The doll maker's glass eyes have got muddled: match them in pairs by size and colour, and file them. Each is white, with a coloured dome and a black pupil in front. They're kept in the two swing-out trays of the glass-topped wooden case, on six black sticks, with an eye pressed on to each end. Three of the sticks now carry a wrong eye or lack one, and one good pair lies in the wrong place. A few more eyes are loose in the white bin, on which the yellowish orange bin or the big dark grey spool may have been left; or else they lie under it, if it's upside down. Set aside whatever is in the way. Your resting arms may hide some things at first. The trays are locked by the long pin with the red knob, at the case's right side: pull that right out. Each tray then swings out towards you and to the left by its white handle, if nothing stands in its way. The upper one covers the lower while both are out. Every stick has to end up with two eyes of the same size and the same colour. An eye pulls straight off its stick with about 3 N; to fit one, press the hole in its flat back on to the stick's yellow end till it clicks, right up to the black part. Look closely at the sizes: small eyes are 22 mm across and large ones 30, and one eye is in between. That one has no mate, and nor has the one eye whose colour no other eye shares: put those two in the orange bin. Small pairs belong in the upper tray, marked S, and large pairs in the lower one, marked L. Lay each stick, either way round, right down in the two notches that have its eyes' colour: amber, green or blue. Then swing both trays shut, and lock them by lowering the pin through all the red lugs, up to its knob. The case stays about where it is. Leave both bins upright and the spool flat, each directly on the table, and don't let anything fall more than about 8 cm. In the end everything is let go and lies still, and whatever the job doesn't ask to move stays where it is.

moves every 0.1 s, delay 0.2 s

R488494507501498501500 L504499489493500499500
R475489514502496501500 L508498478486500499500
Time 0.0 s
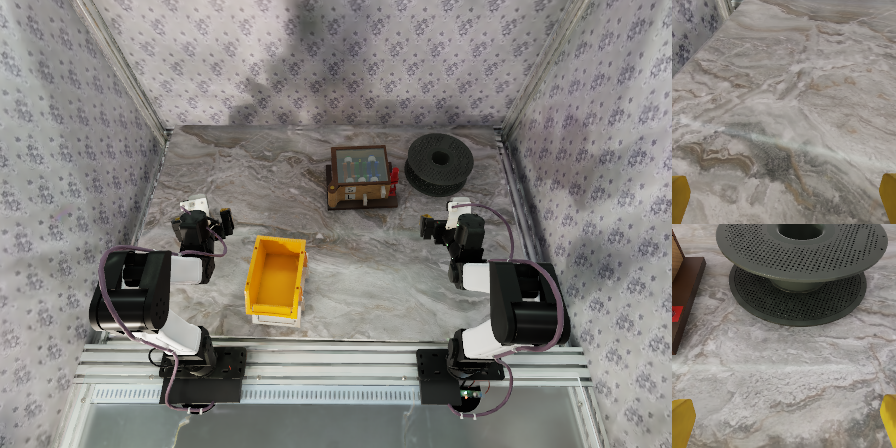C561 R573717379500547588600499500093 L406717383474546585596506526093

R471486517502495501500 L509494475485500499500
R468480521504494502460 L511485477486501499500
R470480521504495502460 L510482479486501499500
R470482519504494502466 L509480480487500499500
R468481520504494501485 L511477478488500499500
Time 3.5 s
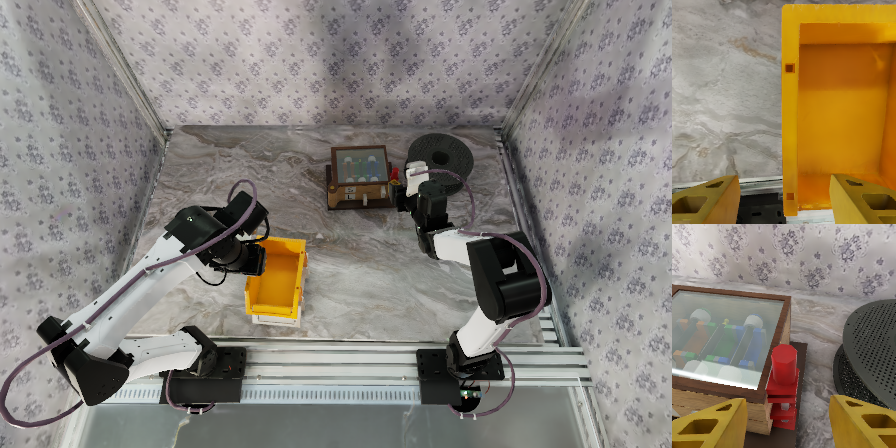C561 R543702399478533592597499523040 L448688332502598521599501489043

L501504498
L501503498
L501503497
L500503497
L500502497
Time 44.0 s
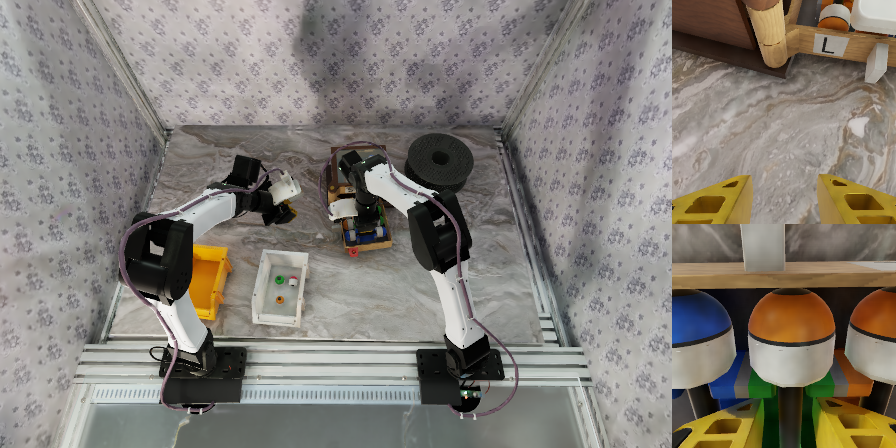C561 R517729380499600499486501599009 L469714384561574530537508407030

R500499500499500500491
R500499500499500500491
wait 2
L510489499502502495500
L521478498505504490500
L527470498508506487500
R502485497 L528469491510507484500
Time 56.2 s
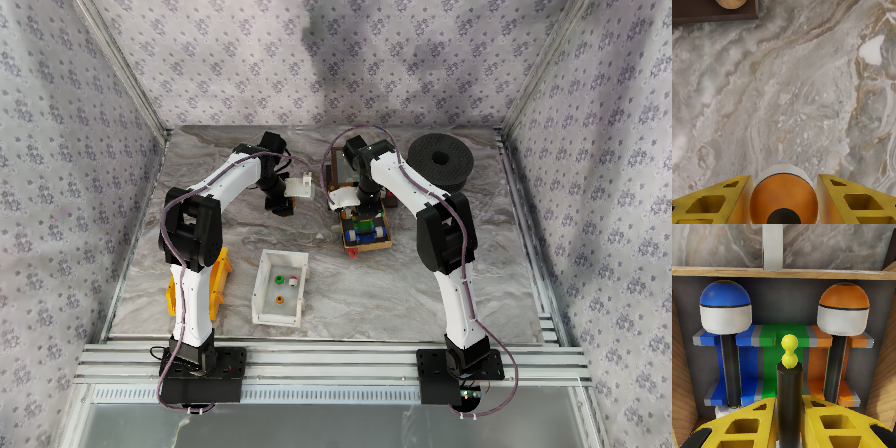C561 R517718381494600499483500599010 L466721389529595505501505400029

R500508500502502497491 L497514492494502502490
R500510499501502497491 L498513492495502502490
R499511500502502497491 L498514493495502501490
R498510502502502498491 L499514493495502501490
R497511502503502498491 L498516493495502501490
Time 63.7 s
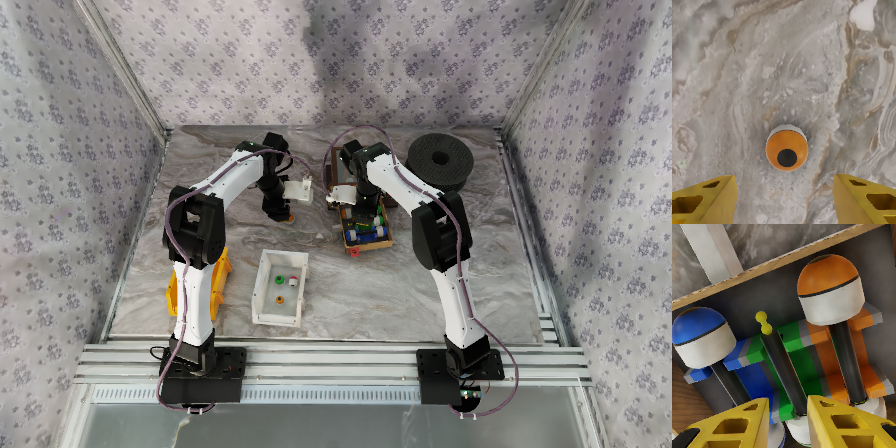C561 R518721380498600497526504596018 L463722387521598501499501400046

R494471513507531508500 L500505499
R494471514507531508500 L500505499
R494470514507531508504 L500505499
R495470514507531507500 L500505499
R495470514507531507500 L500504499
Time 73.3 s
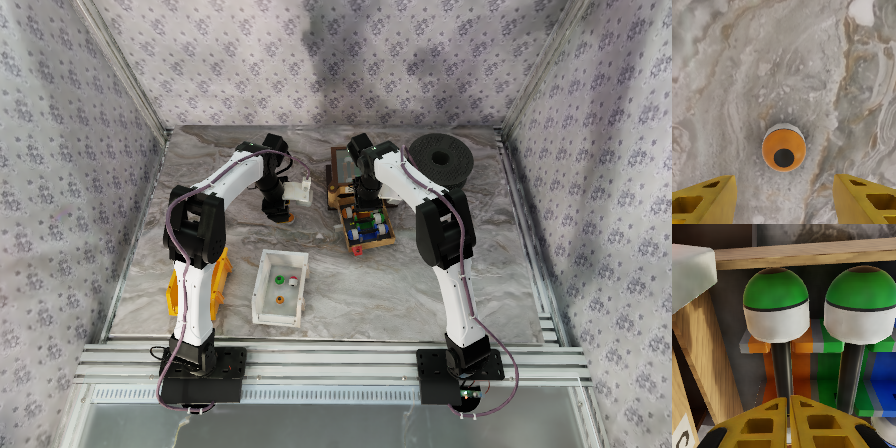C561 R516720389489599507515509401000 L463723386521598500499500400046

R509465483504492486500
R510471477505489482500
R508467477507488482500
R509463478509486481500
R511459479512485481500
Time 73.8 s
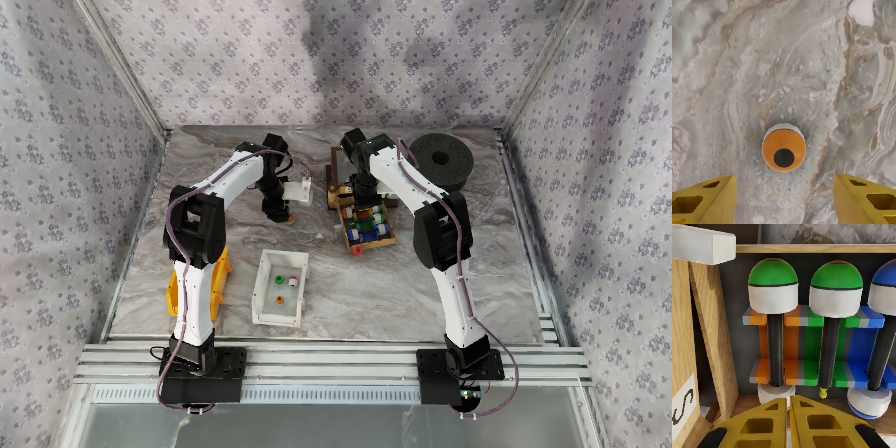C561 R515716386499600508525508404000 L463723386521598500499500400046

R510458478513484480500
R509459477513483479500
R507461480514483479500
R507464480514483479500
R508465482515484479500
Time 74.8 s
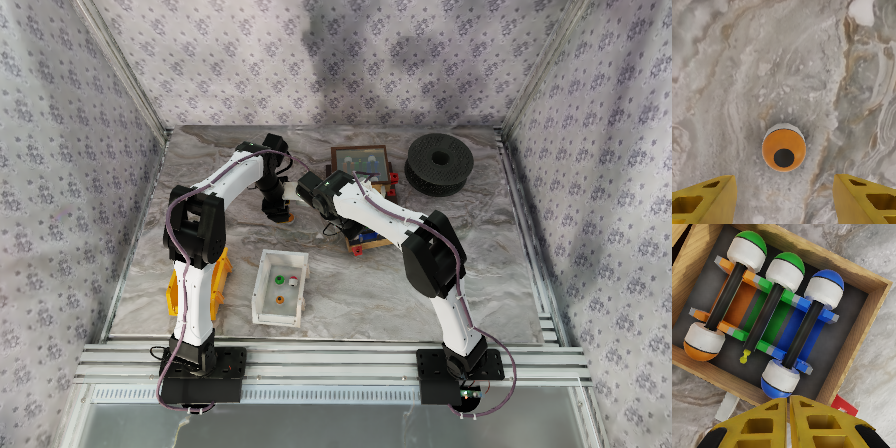C561 R511711368535588533567501426000 L463723386521598500499500400046

R501464487517483482500
R502464486517483482500
R503464485516483481500
R505465484516483480500
R503469484515483480500 L508496490495494499500
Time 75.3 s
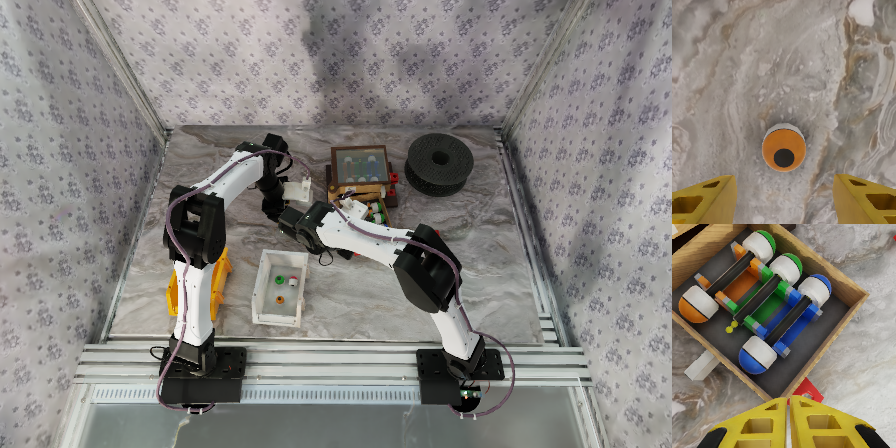C561 R508710359544574550582489443000 L463723386521598500499500400046

R503472484514482478500 L515492480490488497500
R502474484514482478500 L518489474487484497500
R501475484514481477500 L518486469485483498500
R501477484514481477500 L519482465483481498500
R499478484515481477500 L519478463482480498500
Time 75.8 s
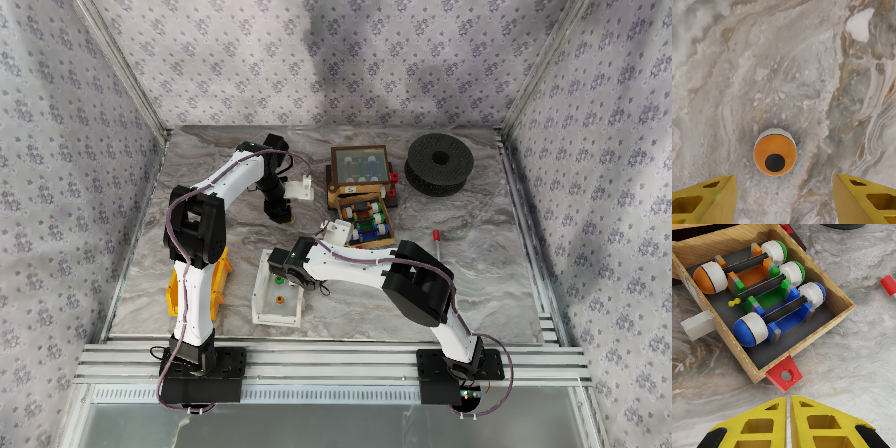C561 R506710350546558567589475461000 L465722384523597496510493401046

R498481484515482478500 L519475462481477498500
R495484484515481478500 L519472461481476499500
R494489483515481480500 L519470458481476499500
R492491483515481482500 L519469456481476499500
R494499482512483482500 L517468454480476500500
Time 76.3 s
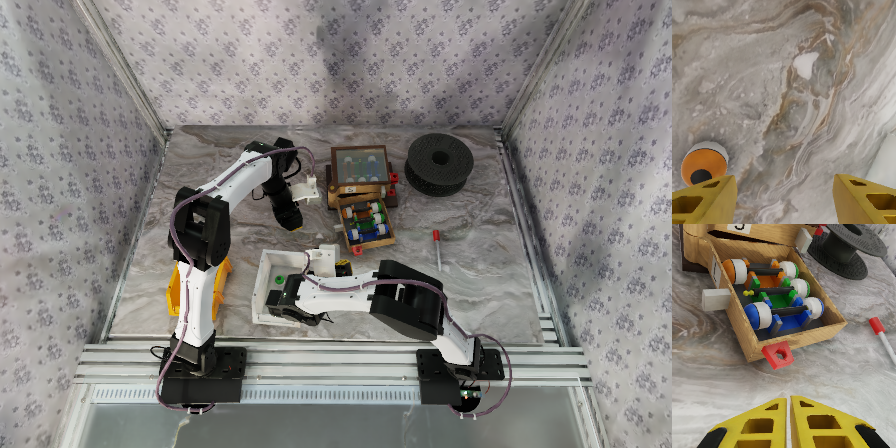C561 R503711341540540582588457478000 L471719374526595483534474410046

R496506482509485482500 L516470452479475500500
R499501489507490487500 L515472451478475500500
R500491496507494492500 L515472452478475500500
R498482502506496497500 L516470455479475500500
R498480503506496498500 L517469456480476500500
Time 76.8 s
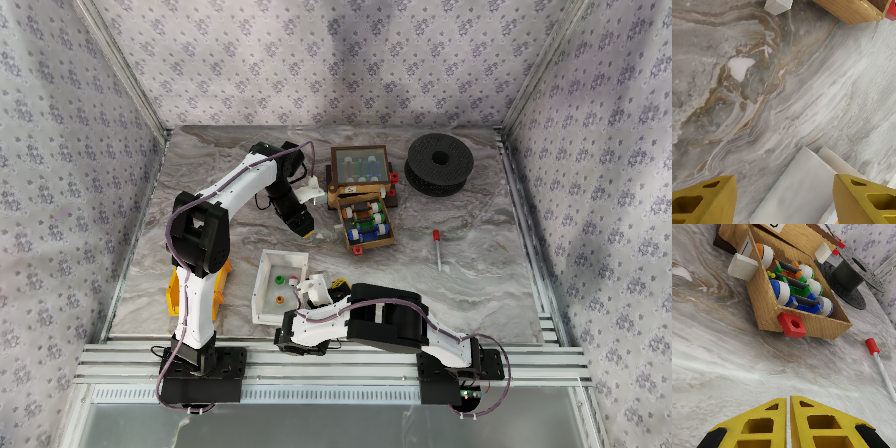C561 R502719334533530589581443489000 L477712363532591473557458429046

R498481503506497497500 L518470457480476500500
R498481503505497497500 L518470459481476499500
R499483502504497497500 L520471462482476498500
R498486501503498498500 L521471465483476497500
R498489500 L521472468485477497500
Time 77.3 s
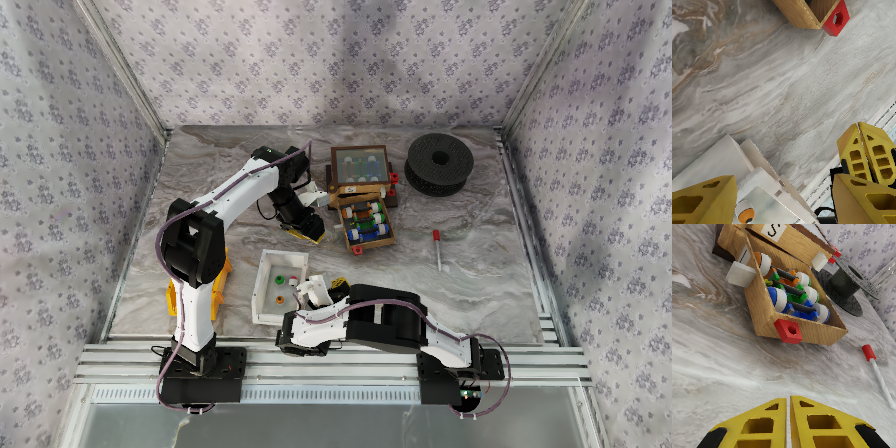C561 R502717335532526591580442488000 L484705353541585466573447457046

R498492500 L519475472487478498500
R498495499 L514480478491483498500
R499497499 L512487481493487498500
R499498499 L511493482496491498500
L511496483497493499500
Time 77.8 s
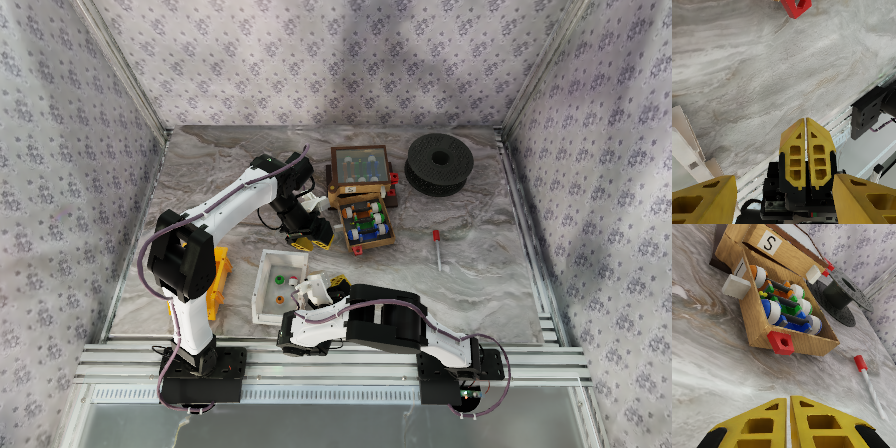C561 R502714335532523592579440488000 L489700345549580465580443482046

L510494485498495498500
L508493487499497498500
L506494487
L506496485500500498500
L506496484499501498500
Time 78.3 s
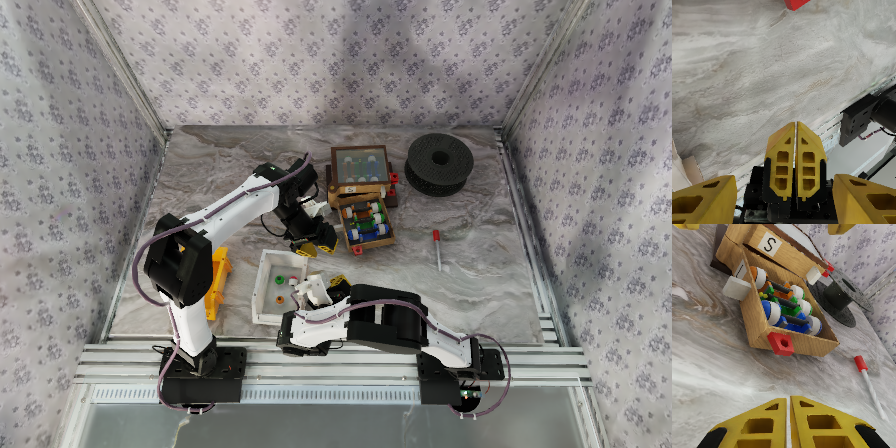C561 R502714335531524592580441488000 L491701343550580466582444489046

L505494486
L503493489
L502493490
L502492490
L502492490
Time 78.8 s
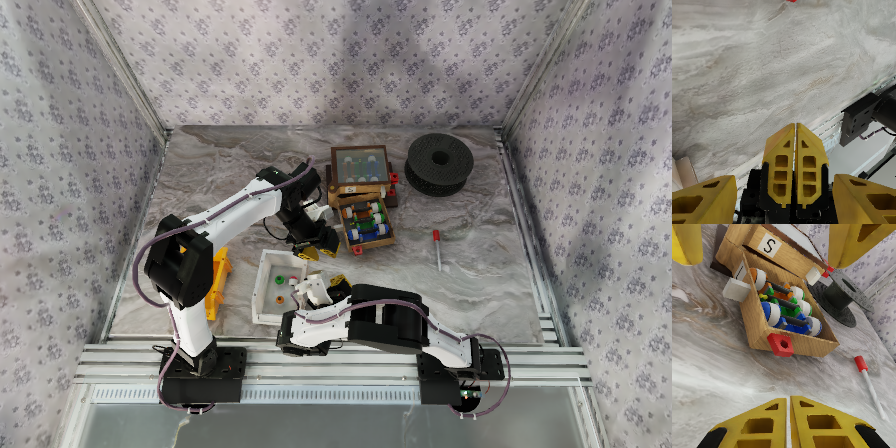C561 R502714335531524592580441488000 L492703341549580465582444489046

L502492490
L502492492
L502494495
L501498498
hold
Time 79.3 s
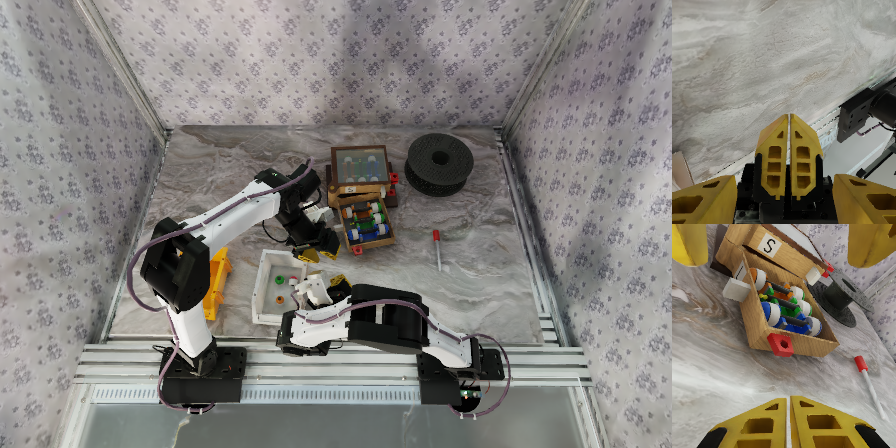C561 R502714335531524592580441488000 L493700339551579465581442489046

hold
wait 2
L488501510501496500500
L477501519501492500500
L479500517501493500500
L473498524502490499500
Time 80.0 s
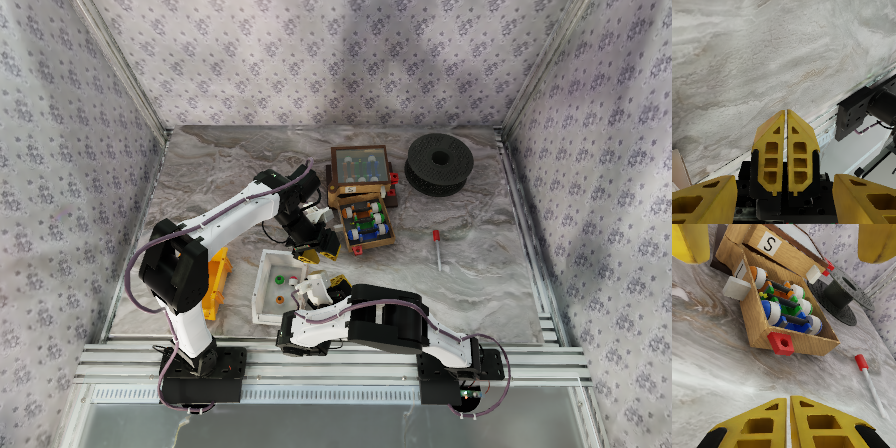C561 R502714335531524592580441488000 L491701339551578465581443491046

L470498524503490499500
L468498524503490499500
R498496504498502505500 L465498528503489499500
R496492508497505510500 L465499528502488500500
R494488512495507513500 L464500528501487500500
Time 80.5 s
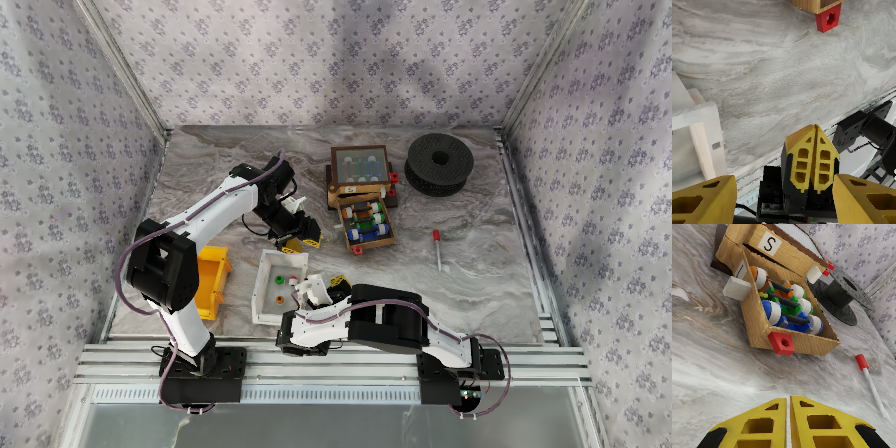C561 R501714335531525592581442488000 L480701349557578474582442504046

R497488514495509514500 L464500529501487500500
R502492514494510512500 L465500531502488500500
R504495512494510511500 L466500534502488500500
R503498509495508508500 L474500528502491500500
R503497512494509510500 L472500527501490501500
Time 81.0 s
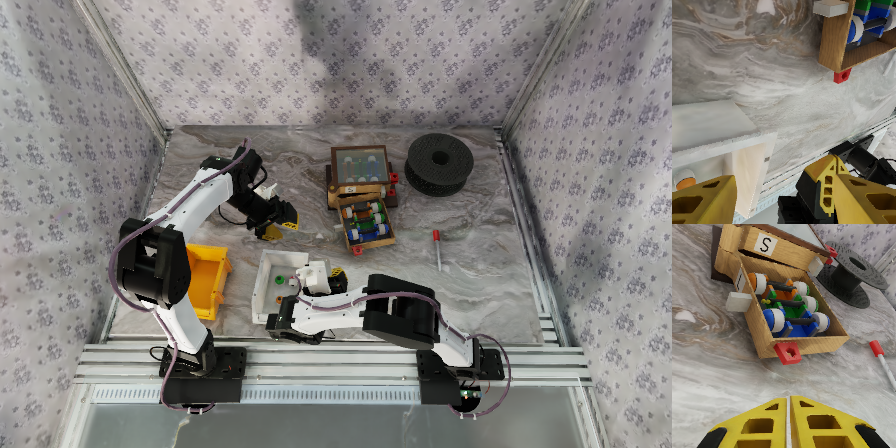C561 R500710338535535587589457482000 L467700360561578486579442520046

R504495516494510512500 L467503526499487501500
R504495516494510511500 L467504524498487501500
R504493519494511513500 L477505518498491501500
R504494521493513515500 L489505512499496501500
R505495525492515517523 L496505509
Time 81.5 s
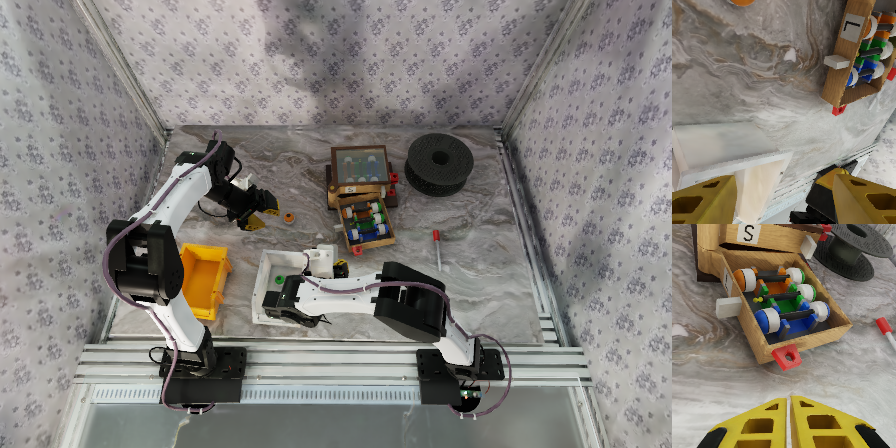C561 R501707343539546580591469473000 L456699367562578496575442530046

R505494527491516519523 L497505509
R505495526491515519516 L497505508
R504497524491515520500 L496505508
R503498524492515520500 L497504507
R502498524492516521500 L497502505
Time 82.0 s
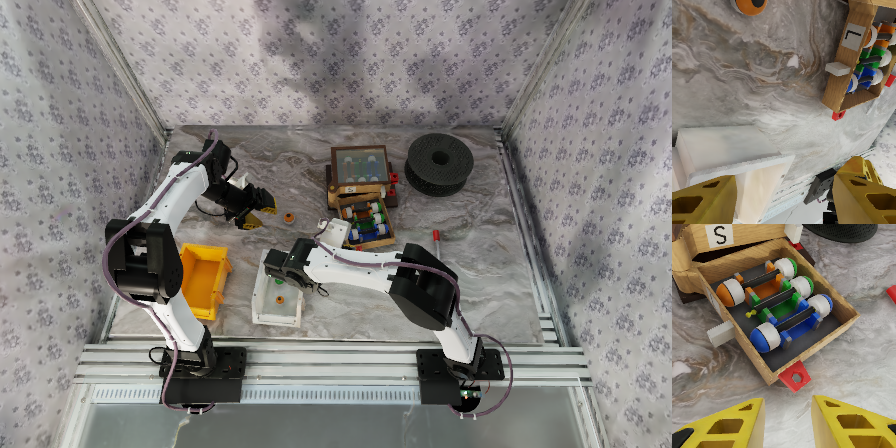C561 R504705353542563566589487456022 L456700368562578496575442531046

R502503525491516520500 L497501503
R502509525491517519500 L497500502
R502511525491517519500 L497501501
R502513525490517519500 L498501500
R502515524489517518500
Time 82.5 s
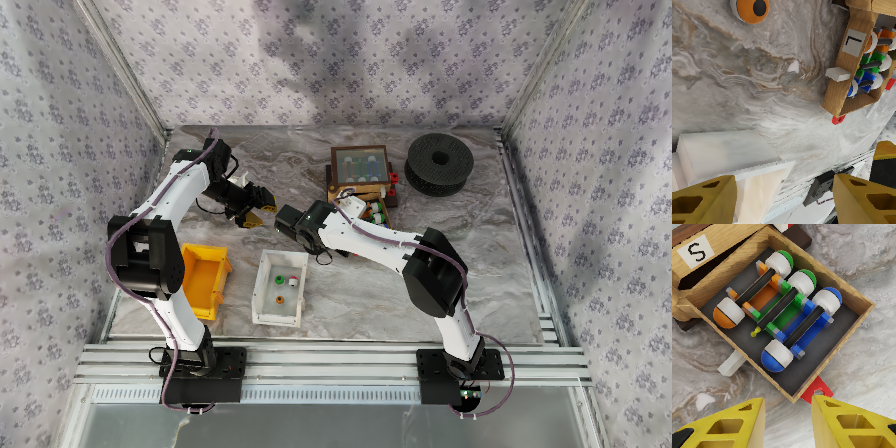C561 R506703363536578551579503439022 L455700369562578496575442531046

R504517523488518517500
R505521520487518516500
R508523517485518515500
R509523516484517515500
R508523517484517515500
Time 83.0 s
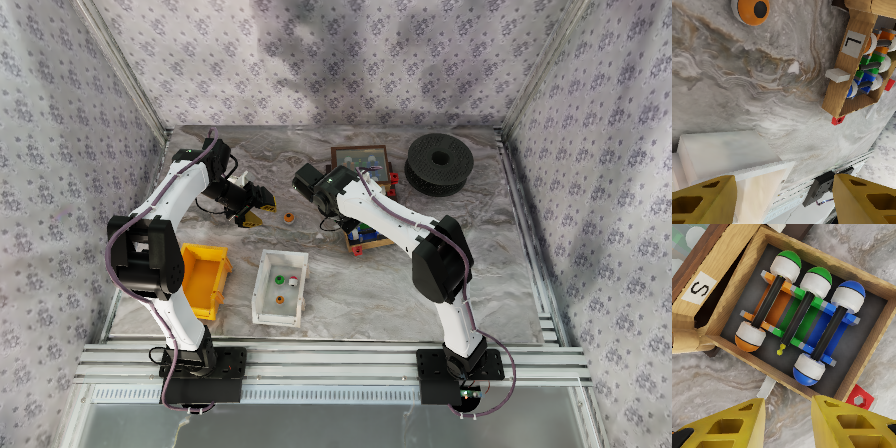C561 R509702374524590537562515423022 L455700369562578497575442531046

R506524518485517516500
R504525518486518517500
R500526525488517519500
R496527532491517521500
R500531534493516518500
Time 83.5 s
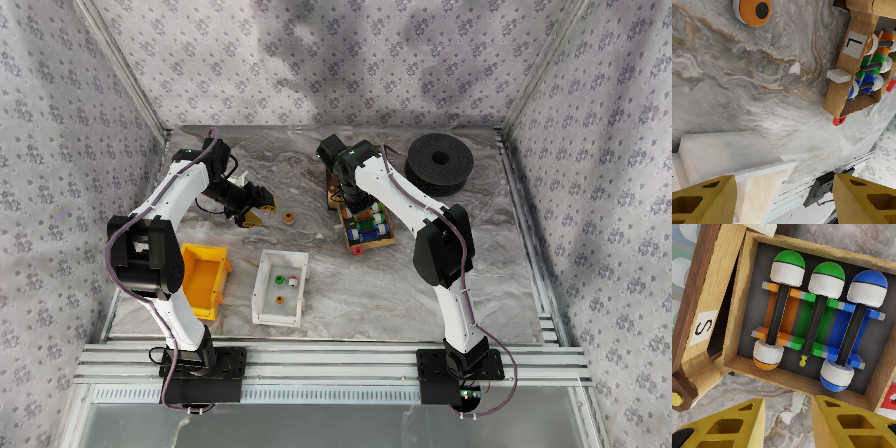C561 R512703383508597523540518410022 L455700370562579497575442531046

R503534532495515515500
R501531525497511511500
R499531514496507506500
R498532505495504503500
R499536499493503500500
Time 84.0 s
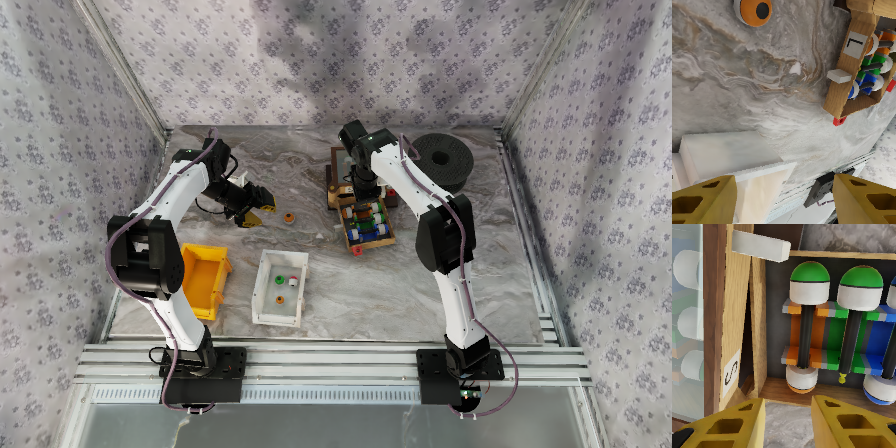C561 R515708392496598519523519405022 L455700370562579497575442531046

R501539496492503499500
R502538496492502498500
R502536496492502499500
R502534497493502499500
R502535496493502499500
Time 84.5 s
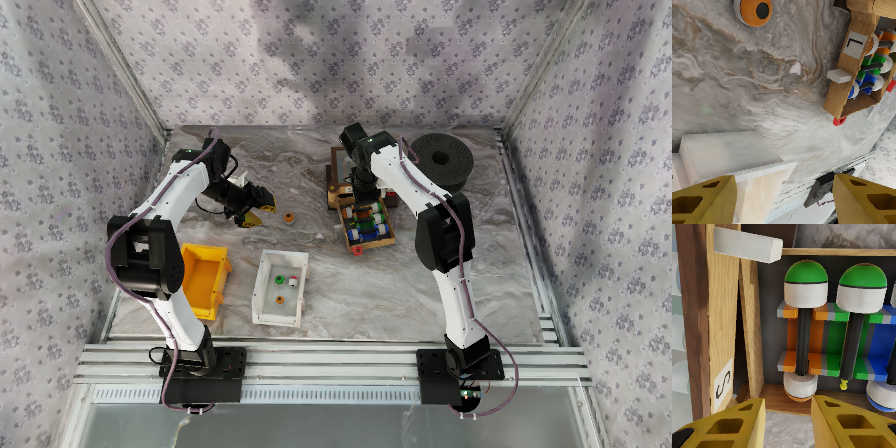C561 R515712391496599516522516404022 L455700370562579497575442531046

R503535496493502498500
R502533497494502499500
R502530499494502499500
R501528499495502499500
R501526500495502500500
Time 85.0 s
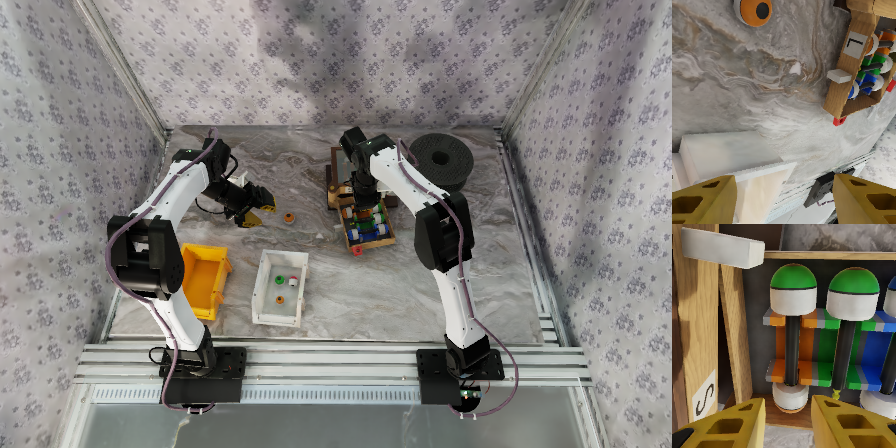C561 R516715389498599513522513403022 L455700369562579497575442531046

R501525500495502500500
R501525500495502500500
R501522500496502499500
R502514500
R502505501
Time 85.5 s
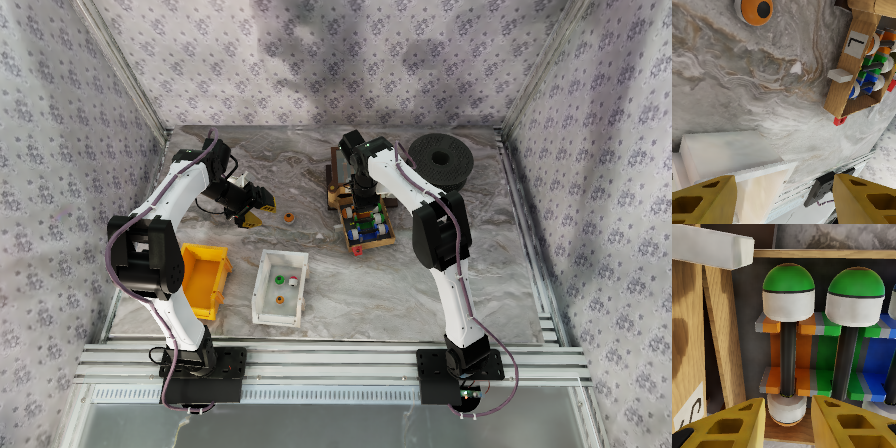C561 R516720389498600509522510403022 L455700369562579496575442532046

R501499502
R501498501
R500498500
hold
R500498500
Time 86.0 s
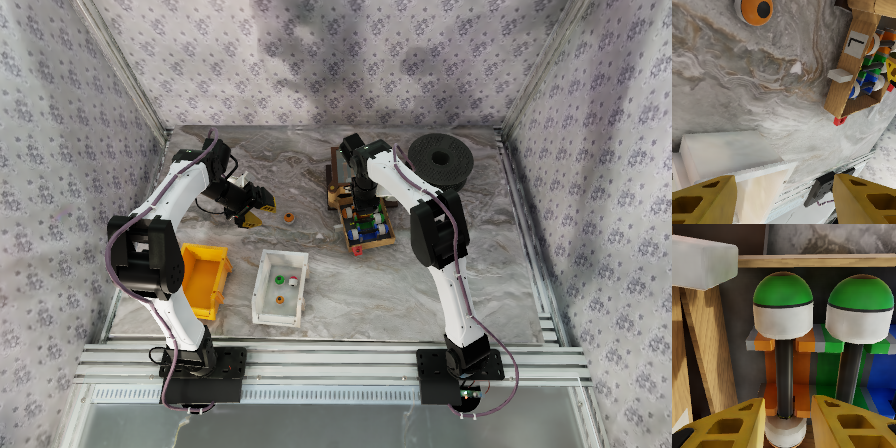C561 R516722389498600509520509402022 L455700369562579496575442532046

R500498500
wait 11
R500501501
R499504502501499501500
R499505503
R500508502
R501511501
R501513500499499500500
R500509502
R500506503
R500506503
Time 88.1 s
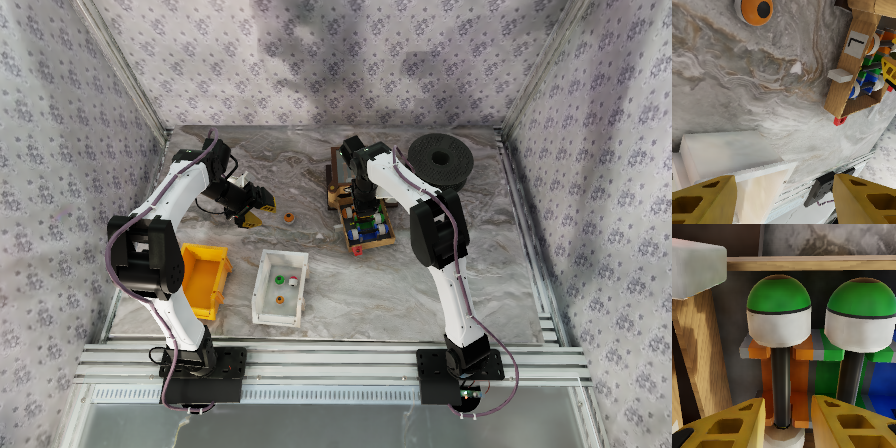C561 R516723389498600509520509402022 L455700369562579496575442532046

R500506503
R500506503
R500506503
R500506502
R499506501
R499505500
R500504499
R500502499
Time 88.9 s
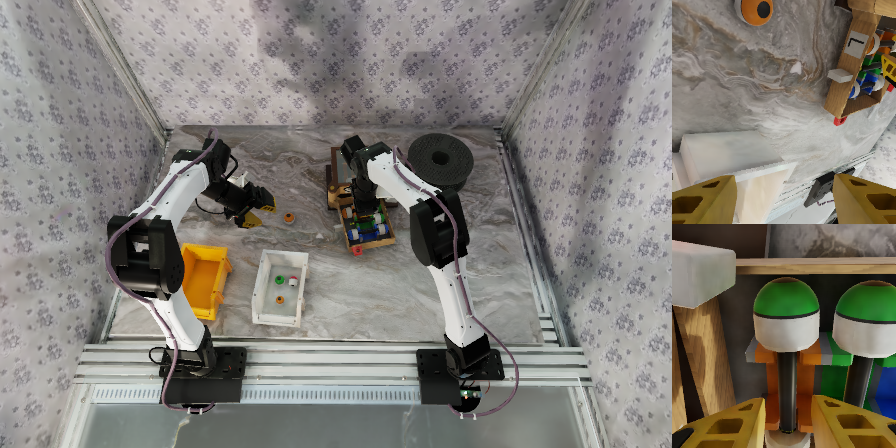C561 R516724390498600509520509403022 L455700369562579496575442532046

hold
hold
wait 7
R500505500501500500500
R499509502
R499511502
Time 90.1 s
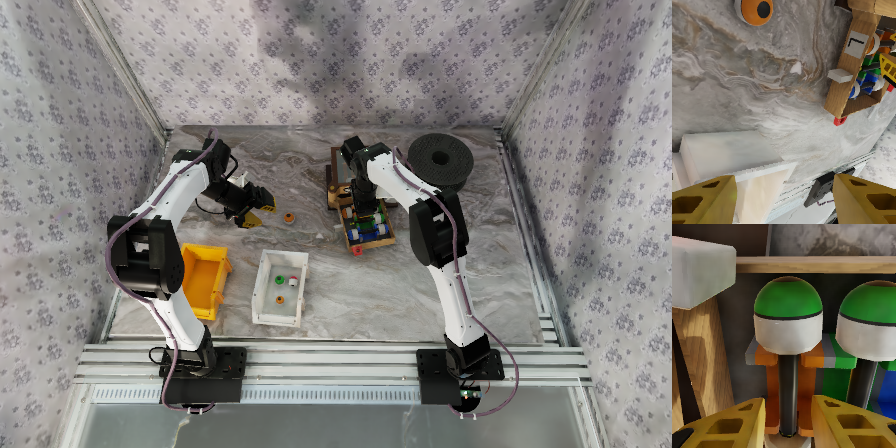C561 R516725390498600509521509403022 L455700369562579496575442532046

R498510504501500500500
R499506503
R498503503
R498499503
R499499503
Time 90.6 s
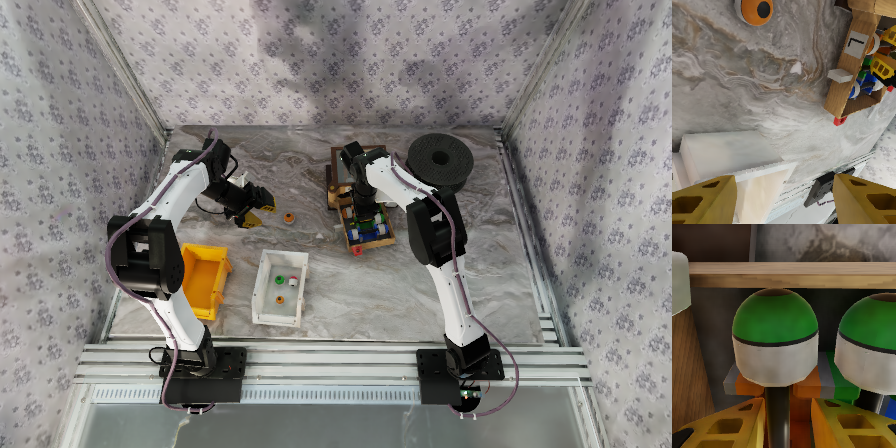C561 R517729390498600507521508403022 L455700369562579496575442532046

R499499503502500500478
R499499502502500500478
R500499500501500500490
R500499500500500500490
R500499500500500500490
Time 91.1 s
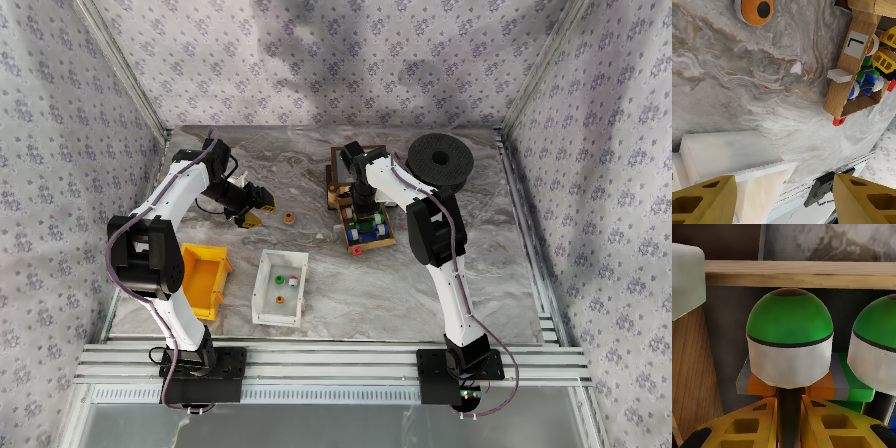C561 R516729390498600509521509403010 L455700369562579496575442532046

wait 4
R502484497
R503470495
R503463494
R504454493500501499490
R505447492
R504440494
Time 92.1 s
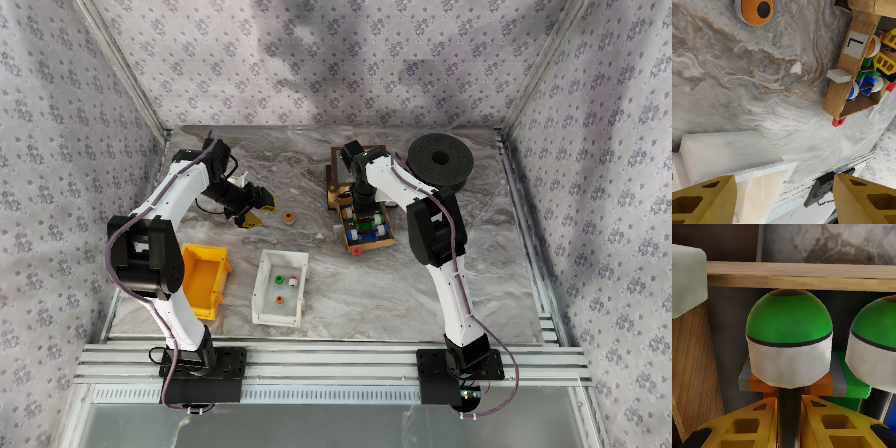C561 R516727390498600508521508403010 L455700369562579496575442532046

R503437499504500500490
R498448503511496497490
R496465501516492492490
R497472496517490489490
R492471495519488490490
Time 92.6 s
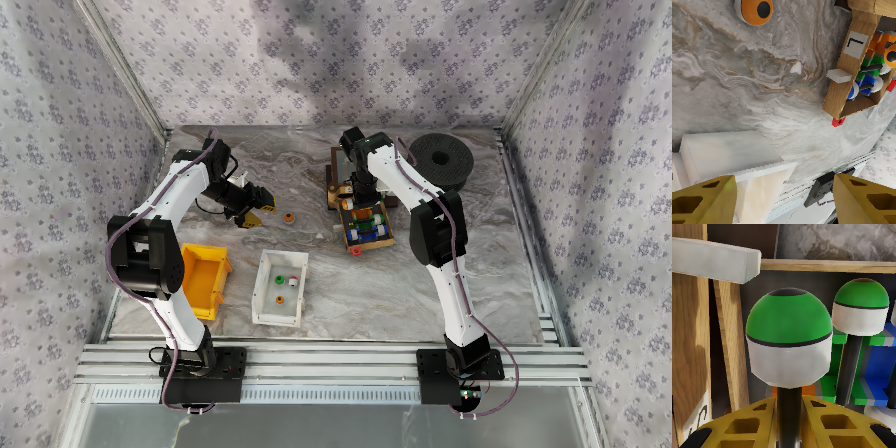C561 R517717390502600509523509403010 L455700369562579496575442532046

R489464498521487490490
R491460500524486490490
R490459499525485489490
R490460497525484488490
R489461497525483487490
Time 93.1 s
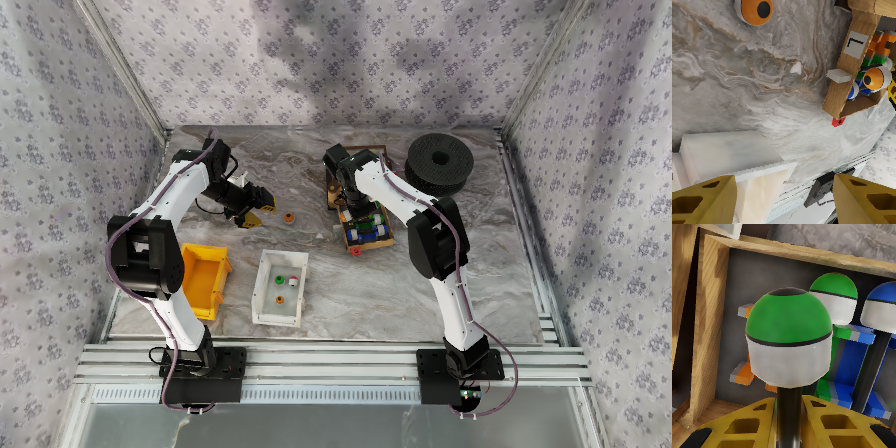C561 R514716382515596523542514410010 L455700369562579496575442532046

R489462497525483487490
R489462496525484487490
R489461496525484488490
R488460496526484488490
R488460496526484489490
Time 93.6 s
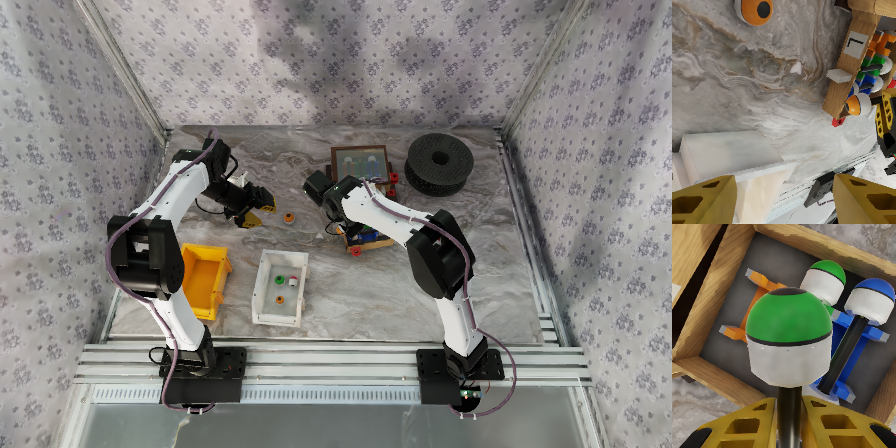C561 R510714374525587543565517426010 L455700369562579496575442532046

R487460496526484489490
R486460495526485489490
R485461495526485490490
R485461494526485490490
R486461493526485490490
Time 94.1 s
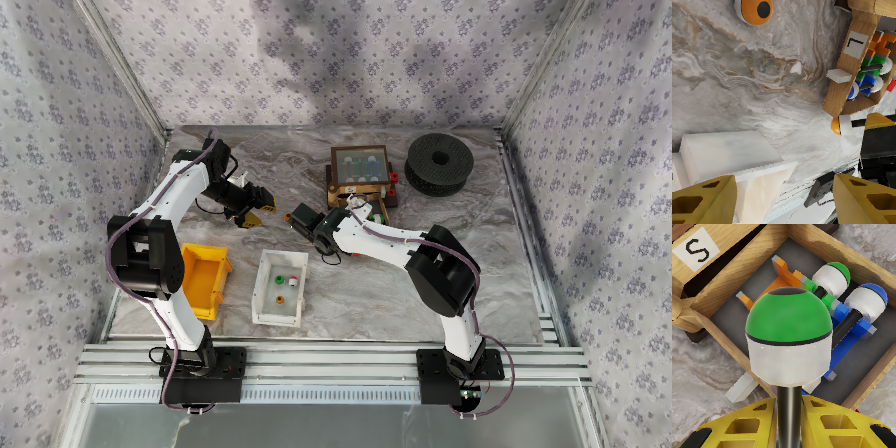C561 R505712366528573563584514447010 L455700369562579496575442532046

R485460493526485491490
R483460492526485492490
R483461492526485492490
R482461491526486493490
R481461490526486493490
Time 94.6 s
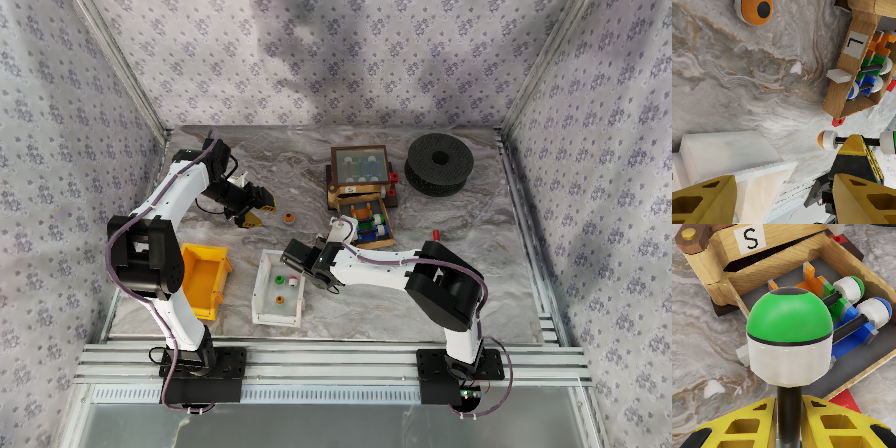C561 R501712358522556580596503471010 L455700369562579496575442532046

R482460492525488496490 L507494489497501505500
R483460493523490498490 L515489477495501510500
R484459495522492500490 L520483467492501514500
R486459498518496504490 L516481470493500512500
R487462496517495504490 L515478472493499513500
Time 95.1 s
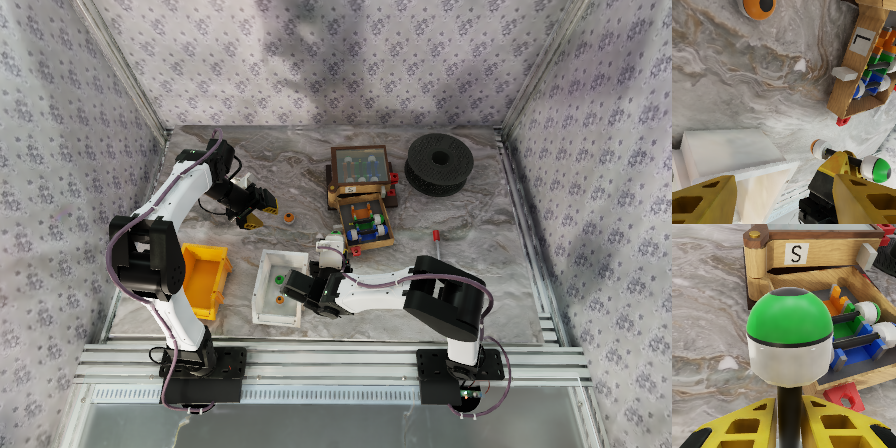C561 R497712352512539591599490491010 L459700366557582493580448530046

R487463493517494503490 L517478474493498514500
R488466490517493502490 L519478474493499514500
R485470489516492501490 L525479469492500515500
R484473490515492501490 L524482467490500516500
R485475492513494502490 L519487471490499515500
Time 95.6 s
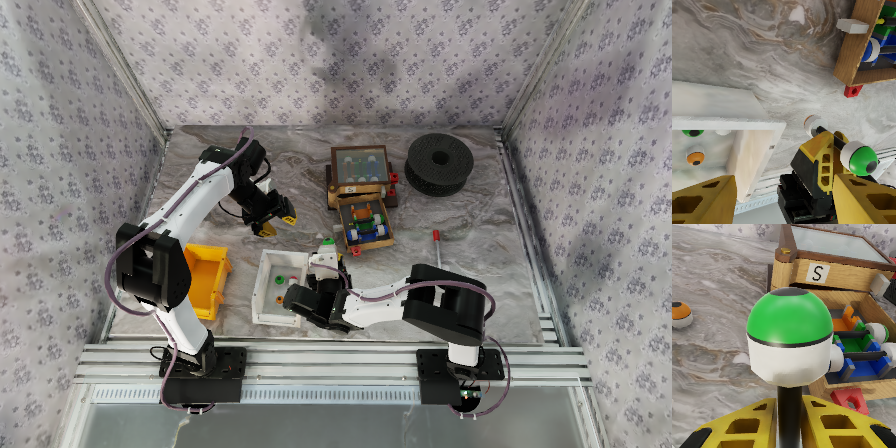C561 R494712348503530595598480503010 L469694356545588485587460528046

R490479493512495501490 L521488475490499513500
R494484495510497499490 L523491479491499511500
R499490495509497496490 L526490481492500509500
R499490496508499497491 L522490482494501507500
R497487497507500501490 L510495492496498506500
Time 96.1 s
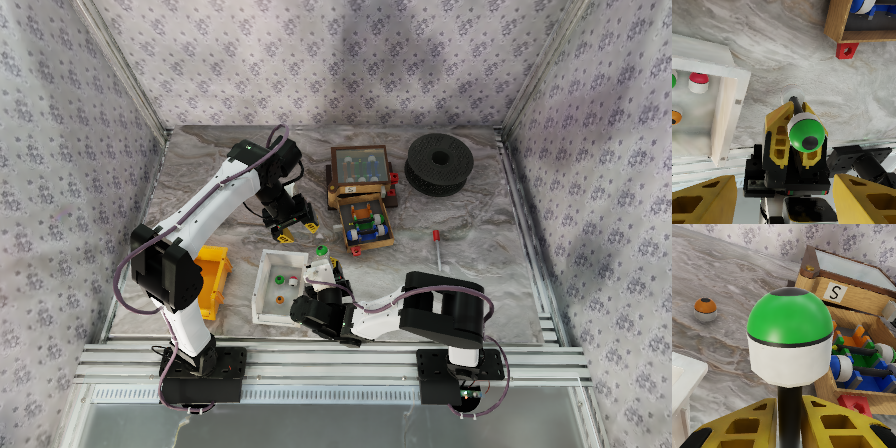C561 R492712345494523597594470513010 L482688348536591479592469525046

R495483499506502505490 L501499500497496505500
R496482500506502507490 L499508501498496505500
R497484500505503507490 L501512499498497504500
R497484500505503508490 L502516498499497504500
R497485500504503508490 L503517498499498503500
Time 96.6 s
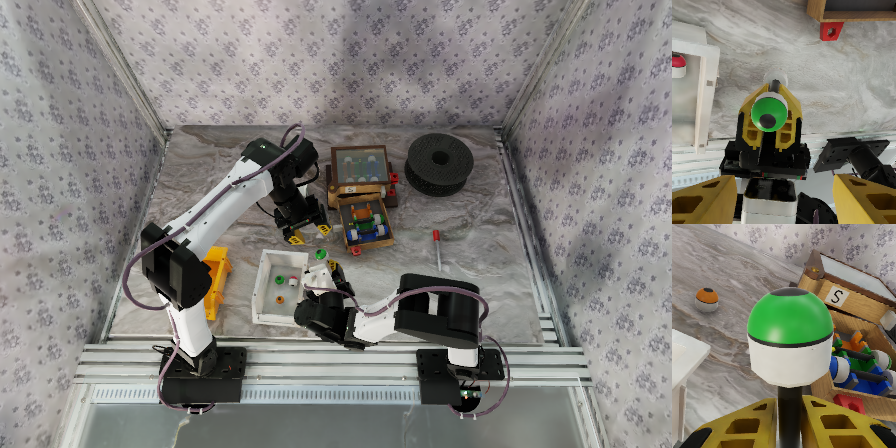C561 R492713344492521597592464515010 L485686346536591478592470525046

R497486500504503507490 L505514499500498503500
R497489500503502505490 L506509500
R497492500502501504490 L505509500
R497494501501500503491 L503511499500498503500
R497496501 L502511499500497503500
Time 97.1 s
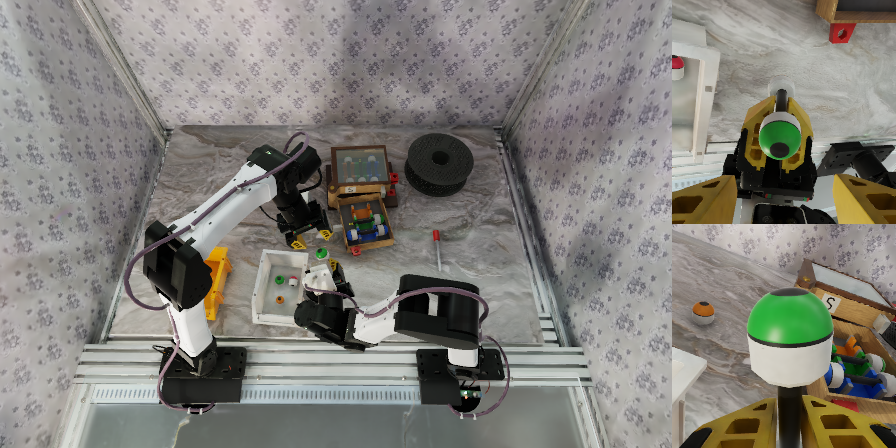C561 R493710344494517598594468511010 L487691346535591477592471526046

R497497500 L501508499500498503500
R498498500 L501505500501498502500
R498499500 L501502500
L500502499501498502500
L500501499501498502500
